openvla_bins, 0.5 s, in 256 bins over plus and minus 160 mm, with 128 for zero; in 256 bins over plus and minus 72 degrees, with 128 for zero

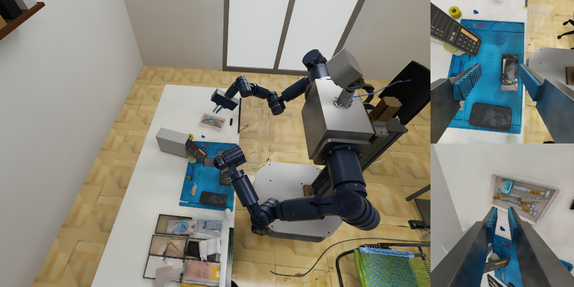R 2 -217 1495, -48 46 74, 87 37 33, 16. L 28 102 1201, 3 8 100, 100 1 -3, 54. Camera 1197, -1 -59 -80

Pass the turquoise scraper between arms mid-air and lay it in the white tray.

128 127 122 127 131 123 41 128 128 128 128 128 128 149
